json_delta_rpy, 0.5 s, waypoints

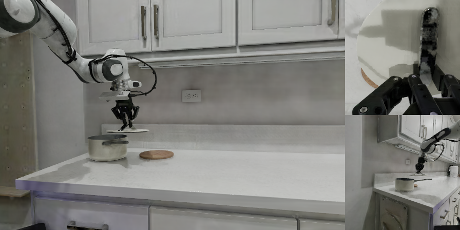R 563 302 182, 22 14 -97, -60 80 -2, 22. Camera 108 -673 276, 59 80 -5, 80 -59 -1

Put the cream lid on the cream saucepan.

{"arm": {"position": {"x": -40.2, "y": 29.7, "z": 2.0}, "rotation": {"roll": 0.5, "pitch": 0.9, "yaw": 5.8}, "grip": 0.00}}
